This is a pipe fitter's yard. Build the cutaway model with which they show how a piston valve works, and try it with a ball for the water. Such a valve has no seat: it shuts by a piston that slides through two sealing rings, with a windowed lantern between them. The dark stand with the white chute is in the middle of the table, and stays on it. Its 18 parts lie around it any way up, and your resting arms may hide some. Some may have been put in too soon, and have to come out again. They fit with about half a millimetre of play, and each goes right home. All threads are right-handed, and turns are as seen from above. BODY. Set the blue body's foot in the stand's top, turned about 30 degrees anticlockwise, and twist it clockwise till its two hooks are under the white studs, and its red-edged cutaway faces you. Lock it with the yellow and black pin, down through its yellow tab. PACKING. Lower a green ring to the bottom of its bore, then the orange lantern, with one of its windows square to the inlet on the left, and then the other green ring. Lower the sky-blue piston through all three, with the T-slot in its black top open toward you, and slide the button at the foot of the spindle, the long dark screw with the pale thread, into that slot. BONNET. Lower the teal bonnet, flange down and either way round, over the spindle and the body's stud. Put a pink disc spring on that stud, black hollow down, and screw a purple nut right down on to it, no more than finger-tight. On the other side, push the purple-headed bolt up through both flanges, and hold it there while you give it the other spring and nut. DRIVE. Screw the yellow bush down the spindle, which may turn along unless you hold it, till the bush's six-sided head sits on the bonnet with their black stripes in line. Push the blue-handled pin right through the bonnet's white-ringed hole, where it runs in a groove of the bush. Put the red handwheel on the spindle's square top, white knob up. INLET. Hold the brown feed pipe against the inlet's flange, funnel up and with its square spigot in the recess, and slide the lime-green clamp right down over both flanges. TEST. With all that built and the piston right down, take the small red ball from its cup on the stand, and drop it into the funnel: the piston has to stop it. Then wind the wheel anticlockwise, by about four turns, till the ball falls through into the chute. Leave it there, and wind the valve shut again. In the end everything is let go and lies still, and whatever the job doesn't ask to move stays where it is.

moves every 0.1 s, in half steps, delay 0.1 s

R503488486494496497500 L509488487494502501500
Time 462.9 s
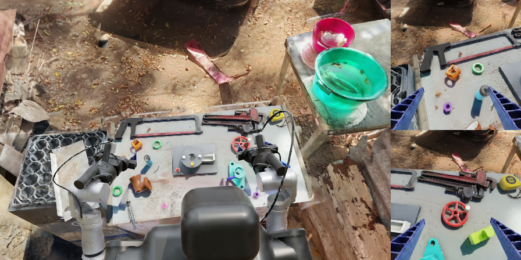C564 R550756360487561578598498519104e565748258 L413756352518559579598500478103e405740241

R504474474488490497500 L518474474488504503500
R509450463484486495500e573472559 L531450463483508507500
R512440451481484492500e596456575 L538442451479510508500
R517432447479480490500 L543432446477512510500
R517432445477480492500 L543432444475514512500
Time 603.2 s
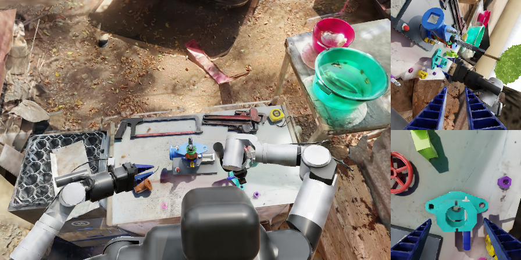C564 R537779334525596508531500405083e582688311 L451730323577545546520415549030e374687231

R506516501
R504514502
R502512500
R502512500
R504512500
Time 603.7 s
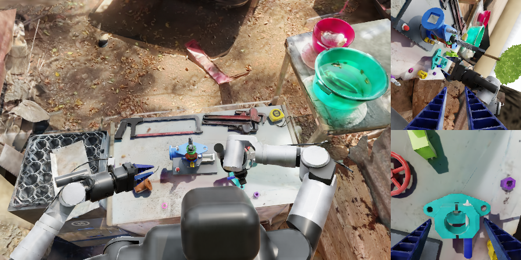C564 R538782334525596508531500405083e582689310 L451730323577545546520415549030e374687231

R504508502
R502504502
hold
hold
hold
R500500500500500502467
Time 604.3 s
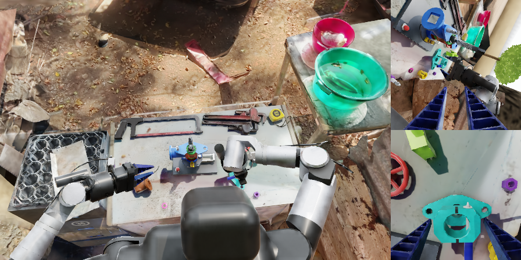C564 R539783335525596508531500405083e582690310 L451730323577545546520415549030e374687231

R500500500500500502467
R500500500500500500480
R498500500500500500487
R500500500498500500487
R500500500500500500487
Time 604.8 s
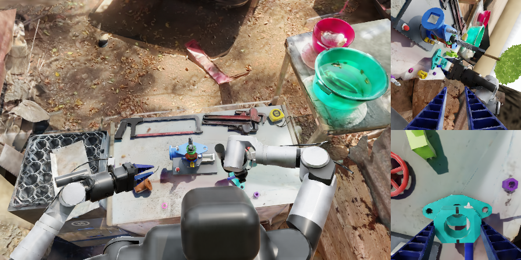C564 R539783335525597508531500405064e582690310 L451730323577545546520415549030e374687231

hold
hold
hold
hold
R500476500
R500452500
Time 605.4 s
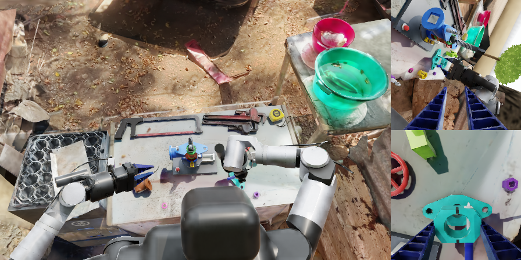C564 R539782334525597507530499405064e582688310 L451730323577545546520415549030e374687231

R493418509502490500490
R487400511502480500490
R479390514502472500490
R477390514502466500490
R477388516504466502490
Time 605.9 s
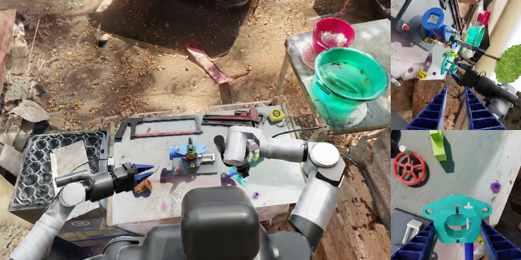C564 R536759335523597511548498412064e583677310 L451730323577545546520415549030e374687231

R477388514504466502490
R477390514504464500490
R475390514502464500490
R477388516502466500490
R477388516504466502490
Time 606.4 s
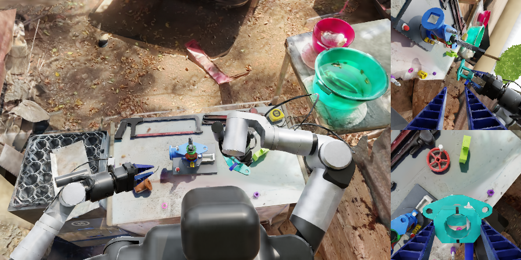C564 R530731337518597518574498433064e580664309 L451730323577545546520415549030e374687231

R473392516504466502490e481432486
R469394515504466500490e475430484
R454414524504466500490
R439436527502466500490
R431464526502470500490
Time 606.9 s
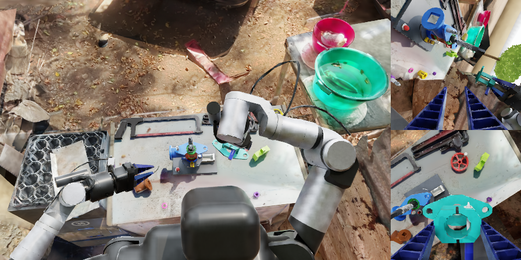C564 R520709342511597523592499461064e572652308 L451730323577545546520415549030e374687231

R429482526502474502490e441482507
R433492526500478502490e443486505
R437492529502480500490
R433496528502478500490
R431496526502476500490
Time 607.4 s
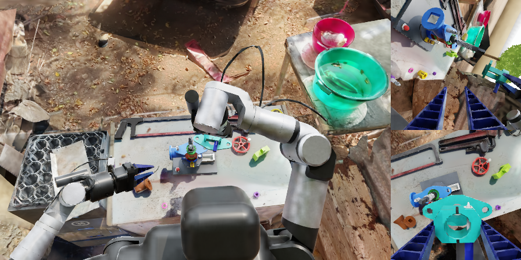C564 R502707348505597525599500483064e557650310 L451730323577545546520415549030e374687231

R437496527502480500490
R446494523502484500490
R456496518500486502490
R465496515500490502490
R471494513502492500490
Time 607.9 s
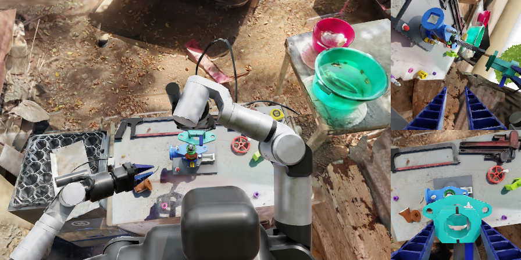C564 R489708353501597525600500499064e544652311 L451730323577545546520415549030e374687231

R481494508
R489502507502498500490
R492508505502496500490
R490510503
R492508503
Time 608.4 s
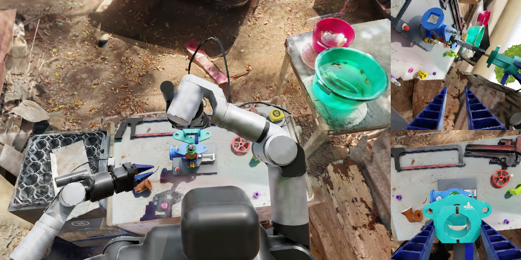C564 R486708354500596526600500502064e540652311 L451730323577545546520415549030e374687231

R492508505500498500490
R493508505
R494508503500498500490
R496504504
hold
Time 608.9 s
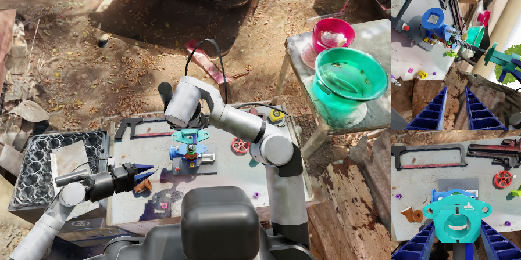C564 R484711355499597526600500504064e539654311 L451730323577545546520415549030e374687231

hold
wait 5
R500504498
R500510498
R500508498498500502490
R502504500
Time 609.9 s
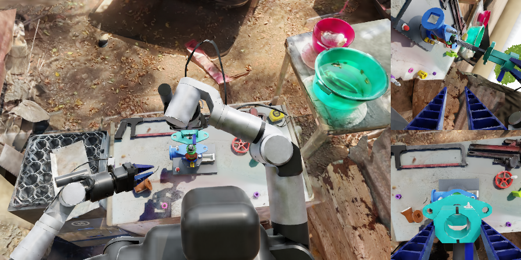C564 R484712355499597526600500504064e539654311 L451730323577545546520415549030e374687231

R502504500
R500508500
R500510500
R502510500
R502508500
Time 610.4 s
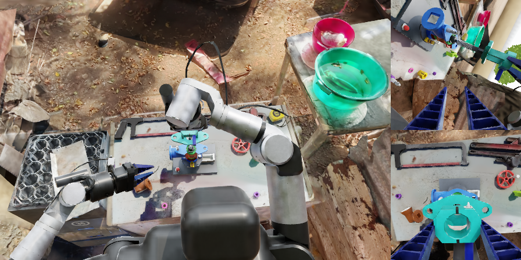C564 R484714355498597525600501505064e540655312 L451730323577545546520415549030e374687231

R502508500
R502510500
R504512500
R504508500
R502508500
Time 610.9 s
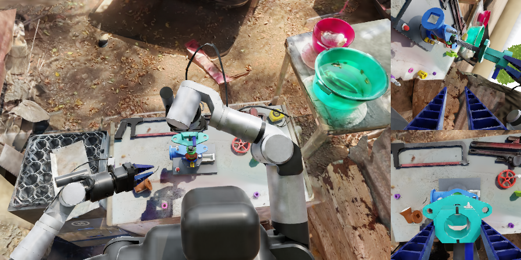C564 R484716354498597525600501505064e541656312 L451730323577545546520415549030e374687231

R502510500
R502512500
R502508500
R502508500
R502510500
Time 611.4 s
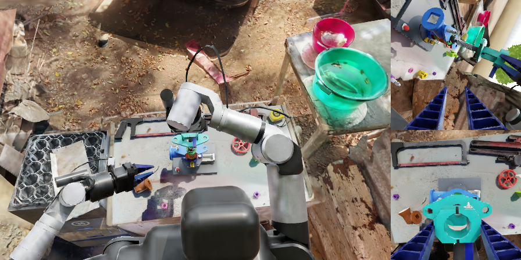C564 R484718354498597525600501505064e541657313 L451730323577545546520415549030e374687231

R502512502
R502508502
R502508500
R502510498
R502512500
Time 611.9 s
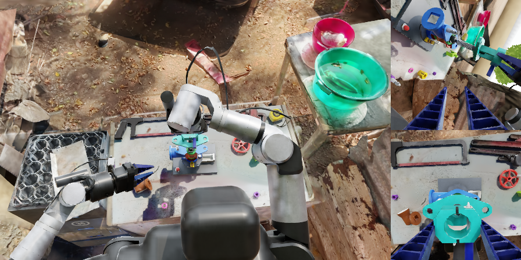C564 R484721354498597525600501505064e541658313 L451730323577545546520415549030e374687231

R502508500
R502508500
R502510500
R502512500
R502508500
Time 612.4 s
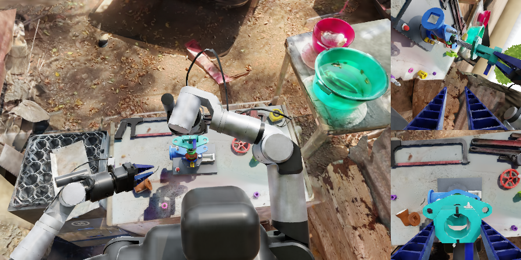C564 R484723355498597525600501505064e542660314 L451730323577545546520415549030e374687231

R502508500
R502512500
R502514500
R502508500
R502508500
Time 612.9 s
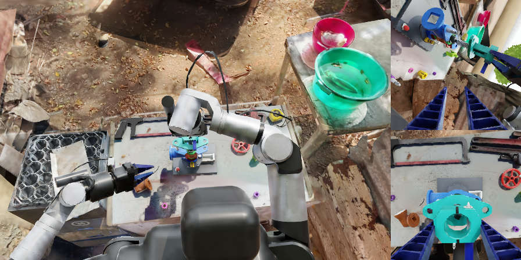C564 R484726355498597525600501505064e542661314 L451730323577545546520415549030e374687231

R502510500
R502512500
R502508500
R502508500
R502510500
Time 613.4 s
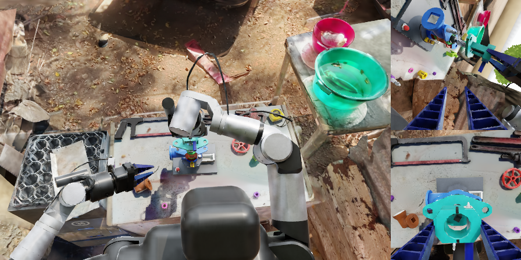C564 R484728355498597525600501505064e543662314 L451730323577545546520415549030e374687231

R502512500
R502508500
R502508500
R502510500
R502514500
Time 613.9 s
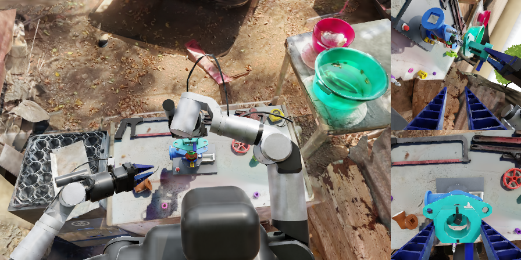C564 R484730355498597525600501505064e543663315 L451730323577545546520415549030e374687231

R502510500
R502508500
R500510500
R500512500
R500510498
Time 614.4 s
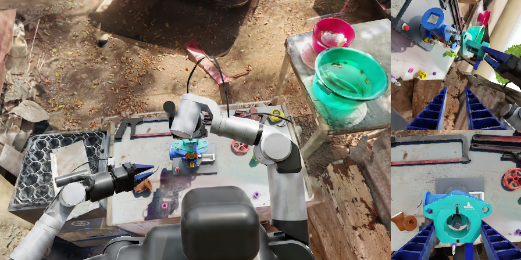C564 R484733355498597525600501504064e543664315 L451730323577545546520415549030e374687231

R500508498
R502510498
R502512500
R502510500
R500504500
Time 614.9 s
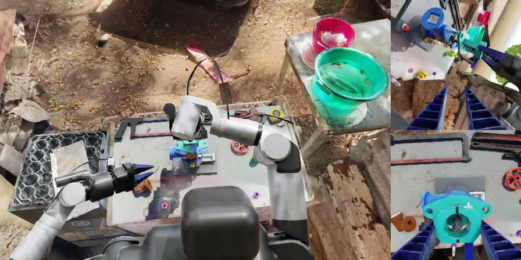C564 R484735355498597525600501504064e543665315 L451730323577545546520415549030e374687231

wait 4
R502500500
R502502500
R502504500
R502504502
R500508500
R500512500
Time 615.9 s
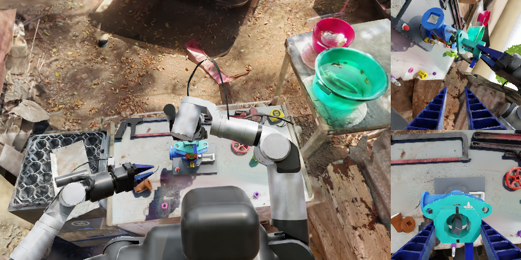C564 R484736355498597526600501504064e543666315 L451730323577545546520415549030e374687231

R500514500
R500510498
R500510498
R500512498
R500514500
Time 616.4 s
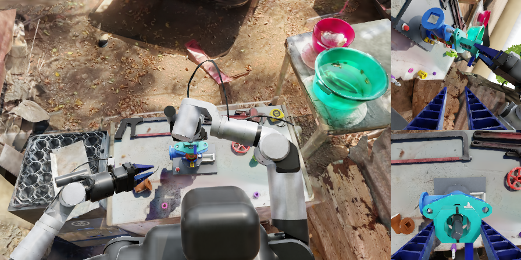C564 R484738355498597526600501504064e544667316 L451730323577545546520415549030e374687231

R500510498
R500510498
R500512498
R500514498
R500510498
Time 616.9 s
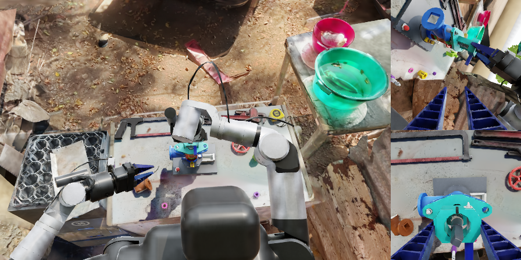C564 R484741355498597526600501504064e544668316 L451730323577545546520415549030e374687231

R500510498
R500512498
R500514498
R500512498
R500510498
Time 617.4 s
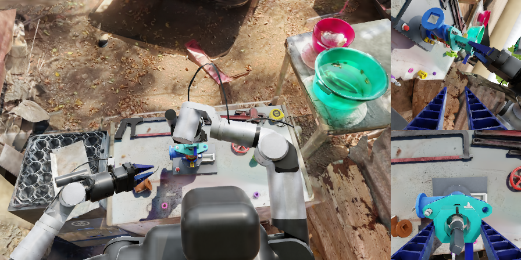C564 R484743355498597526600501504064e544669316 L451730323577545546520415549030e374687231

R500512498
R500514498
R500512498
R500506498
hold
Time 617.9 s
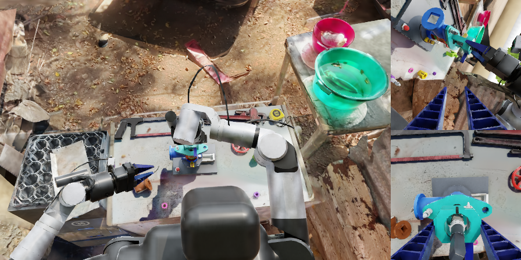C564 R484745355498597526600501504064e544670316 L451730323577545546520415549030e374687231

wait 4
R500500500
hold
hold
hold
R500500500500500500514
R500500500500500500514
R500500500500500500511
hold
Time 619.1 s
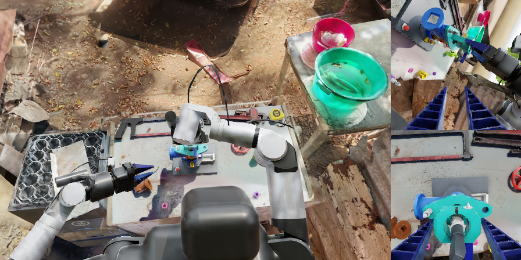C564 R484745355498597526600501504076e544670316 L451730323577545546520415549030e374687231

hold
hold
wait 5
R501476494 L500500522497502508512
R501452486 L500500546495506516512
R506436478500504502500 L498500564494508522507
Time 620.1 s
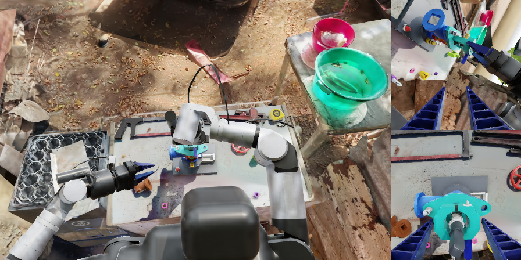C564 R484741354499597525600500504077e544668316 L451730326575550543526417550041e374684237

R515436471498506502500 L499504562494506522500
R512460483 L496502544497504516500
R507468487500502500500 L499502536497504514500
R529482470496514500500 L500514526494506518500
R546488458496524504500 L502522520494510522500
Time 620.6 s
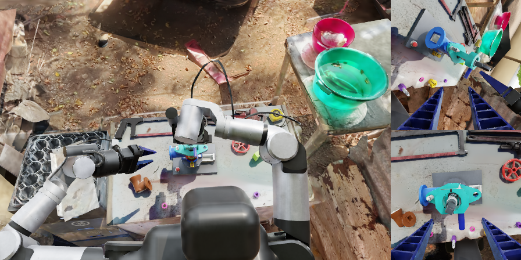C564 R488731348499597523600502496077e550662315 L451732337568564536542426553042e375677254

R550500456494522501500 L503526512492508521500
R550502454492520501500 L505534492492508521500
R553500450492522503500 L505546470492510523500
R552500454494522501500 L507550462492510521500
R546506458494522501500 L510550459492510521500
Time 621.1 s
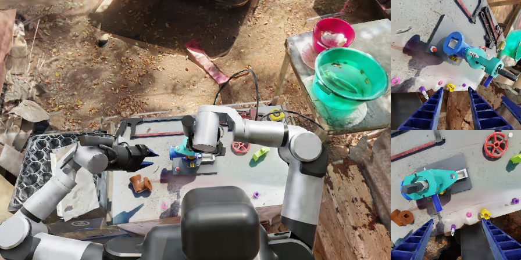C564 R501731336501598517597503474077e563661314 L451742334555579527560440554042e376681262

R546512458492522503500 L508554453492510523500
R544514460492522503500 L508554451492510521500
R537526465494522501500 L508554453492510521500
R533536469494522503500 L508556451492510523500
R533542473492522501500 L508552453492510521500
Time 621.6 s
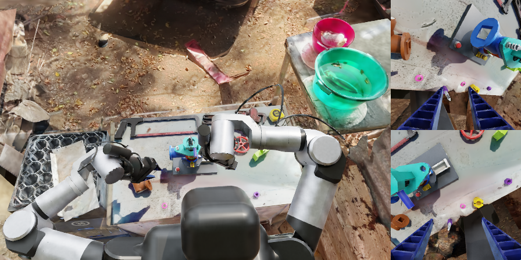C564 R511736327502599511589504454077e574662311 L452757323538591518574459553042e378685267

R528550476492524501500 L508552451490510521500
R524560478492524503500 L506556450490510523500
R524562480492522501500 L508552453492510521500
R522562480494522501500 L506552452492510521500
R522562480494524503500 L506554452492510521500
